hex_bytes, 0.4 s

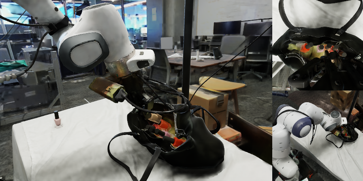R 19 261 556, 32 92 22, -58 1 81, 17. Camera 421, -1 31 95, 100 4 0

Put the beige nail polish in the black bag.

7817E9924803813803FFF
